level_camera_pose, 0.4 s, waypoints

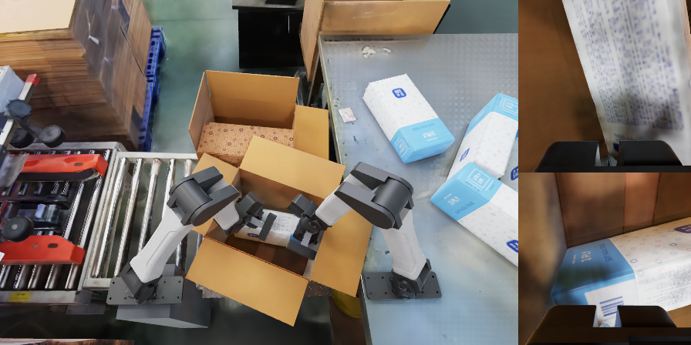R 174 1032 370, -11 99 13, -90 -16 40, 0. L -56 1047 439, 26 81 52, -40 58 -71, 0. Camera 1212, 0 88 48, 100 0 0
R544758343489599513410484540000 L486762360526581552460558429000

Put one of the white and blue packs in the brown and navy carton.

R542754350484596523411477539000 L486762360527581552461559429000
